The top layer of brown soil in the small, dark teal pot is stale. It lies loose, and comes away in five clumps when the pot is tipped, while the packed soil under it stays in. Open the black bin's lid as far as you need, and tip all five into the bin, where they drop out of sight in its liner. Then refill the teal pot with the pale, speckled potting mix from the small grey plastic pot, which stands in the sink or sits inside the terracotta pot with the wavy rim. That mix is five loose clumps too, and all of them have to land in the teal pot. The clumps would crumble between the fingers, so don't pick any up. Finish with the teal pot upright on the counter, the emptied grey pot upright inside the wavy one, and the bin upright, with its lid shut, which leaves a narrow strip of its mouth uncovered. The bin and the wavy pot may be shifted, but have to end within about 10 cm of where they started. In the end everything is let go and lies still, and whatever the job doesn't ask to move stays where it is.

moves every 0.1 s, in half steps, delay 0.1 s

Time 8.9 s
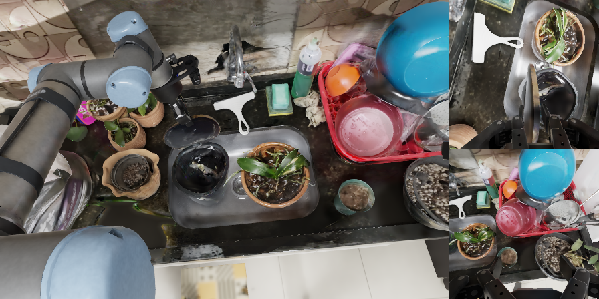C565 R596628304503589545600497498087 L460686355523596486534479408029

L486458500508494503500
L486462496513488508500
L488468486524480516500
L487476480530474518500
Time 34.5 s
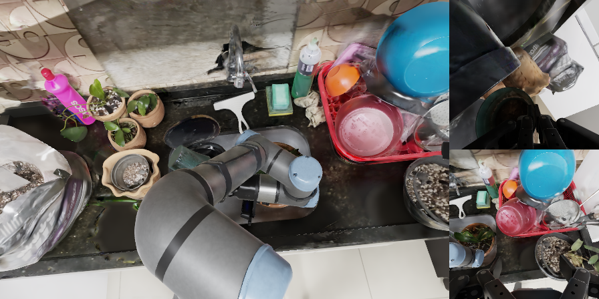C565 R596628304503589545600497498087 L464699314401499510492450414006

L502484470560482476493
L502486470560482476493
L500488470560480476493
L498490469560480476493
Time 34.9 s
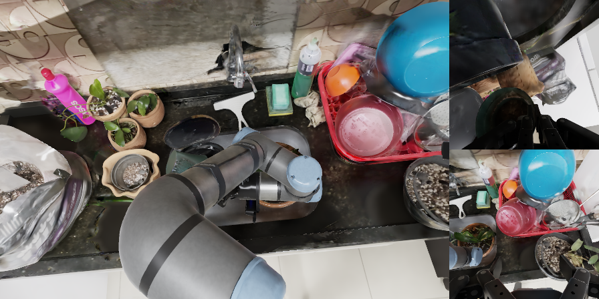C565 R596628304503589545600497498087 L465698310400507504494474404006

L496490469560480476493
L494492469562478477493
L492494469562478477493
L492496471562476477493
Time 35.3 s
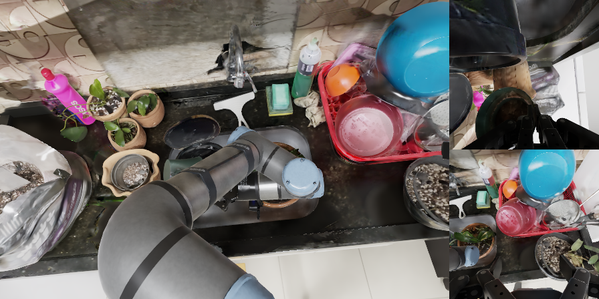C565 R596628304503589545600497498087 L465697306401516499501499400006

L490498470560476476493
L490500472560476476493
L488500472560476476493
L486502472560476476493
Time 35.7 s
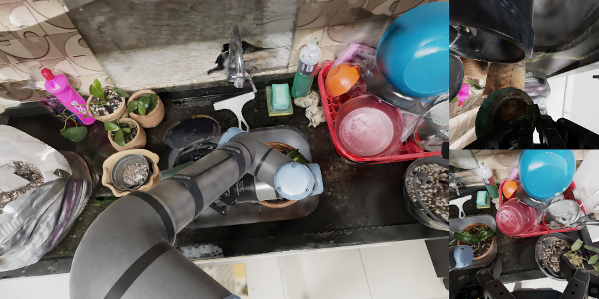C565 R596628304503589545600497498087 L464697303404527495512523403007

L486502472560474478493
L484504473560474478493
L484504473560472478493
L483504475560472478493
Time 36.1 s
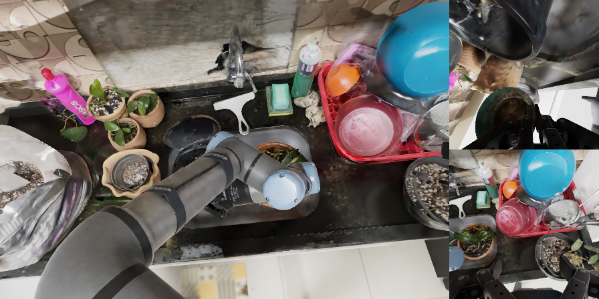C565 R596628304503589545600497498087 L462697299408537493524544414007

L481506477560472478493
L481506477558472478493
L479506479558472476493
L479506481558472476493
